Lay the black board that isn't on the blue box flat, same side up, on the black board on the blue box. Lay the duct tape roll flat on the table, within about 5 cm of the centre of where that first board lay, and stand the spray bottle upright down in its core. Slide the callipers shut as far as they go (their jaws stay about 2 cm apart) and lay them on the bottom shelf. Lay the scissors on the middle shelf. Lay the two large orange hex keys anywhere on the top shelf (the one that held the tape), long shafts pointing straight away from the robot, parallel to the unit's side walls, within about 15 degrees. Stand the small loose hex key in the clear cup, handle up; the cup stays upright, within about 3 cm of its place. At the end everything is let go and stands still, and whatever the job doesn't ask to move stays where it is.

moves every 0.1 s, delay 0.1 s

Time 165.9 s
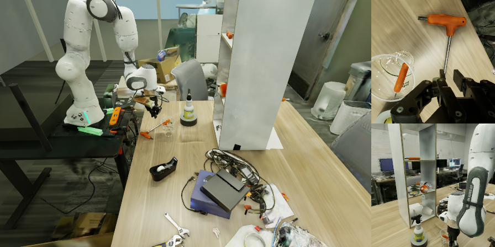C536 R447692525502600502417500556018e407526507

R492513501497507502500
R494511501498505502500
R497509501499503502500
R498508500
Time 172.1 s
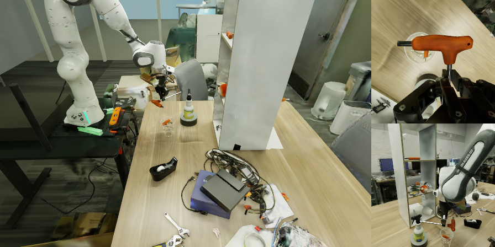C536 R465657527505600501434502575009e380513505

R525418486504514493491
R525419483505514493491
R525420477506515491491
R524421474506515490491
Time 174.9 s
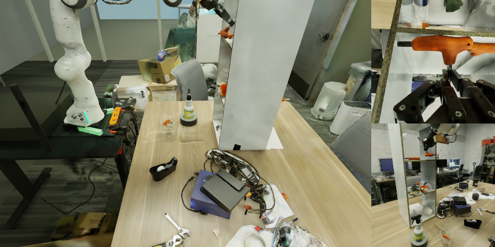C536 R555545502574567506492501600009e389516500

R504495497
R501494497
R500494497
R500496498
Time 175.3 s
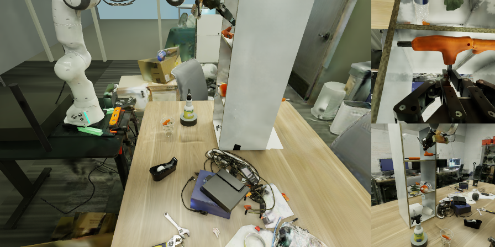C536 R556545502574567505493500600009e391517500

hold
hold
R500502501
R500502501
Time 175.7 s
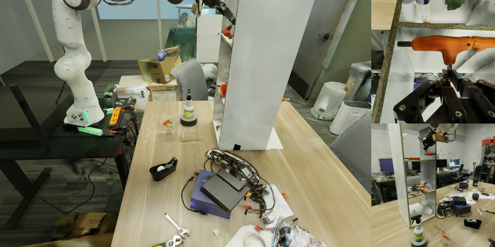C536 R556544501573568505494500600009e392517499

hold
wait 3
R513504501
R527510502
R535512502
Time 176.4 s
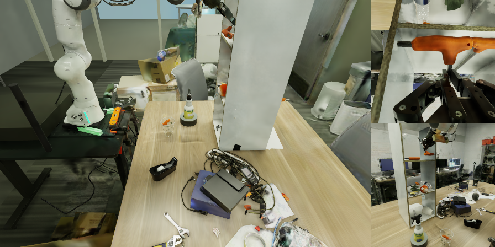C536 R557545501573568505494500600009e393517499

R536521502
R533526501
R523519501
R518517501
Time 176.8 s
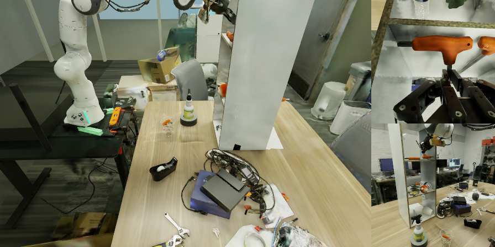C536 R565551502573569505493500600009e400521500

R514515501
R510515501
R509518501
R508520501
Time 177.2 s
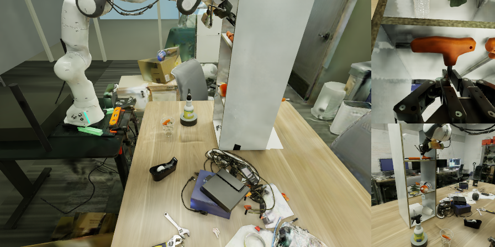C536 R568554502573568504494500600009e404523500

R507521501
R506521502
R505521502
R504519502
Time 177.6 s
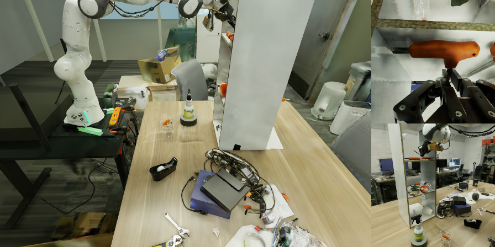C536 R570558502574567504494500600009e405525500

R503518501
R502516501
R501512501
R500509502
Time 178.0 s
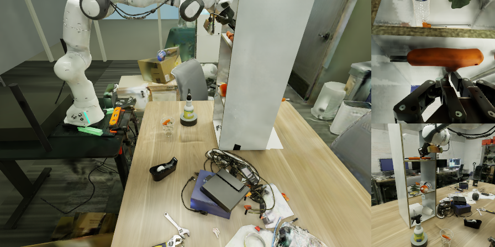C536 R571561502573568504494500600009e407526500

R499507502
R499507502
R499507502
R499507502
R499506502
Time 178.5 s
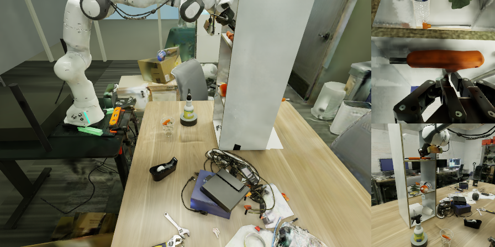C536 R571562502573568504494500600009e407526500

R499506502
R498505502
R498504501
R498504501
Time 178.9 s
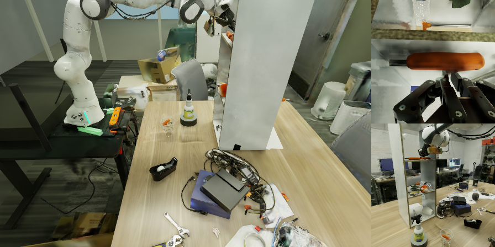C536 R572562502574567504494500600009e407526500

R498504501
R498504501
R497501501500499501540
R497499501500499501540
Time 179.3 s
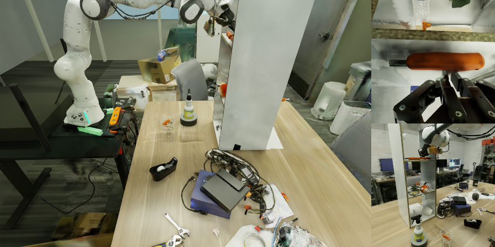C536 R572562502574567504494500600009e407526500

R497499501500499501540
R498495500500500500540
R489481500500500500540
R480468499500500500540
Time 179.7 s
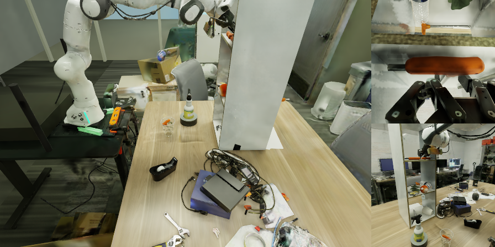C536 R571564502574567505493500600044e406525500

R465465499500500500535
R452467499500500501527
R443474499500500502519
R439477499500500502510
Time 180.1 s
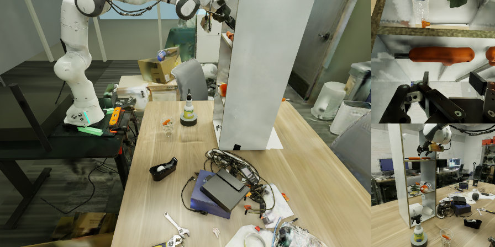C536 R566557502575566505493500600073e401522500

R438477499
R441477499
R453481499
R451471498
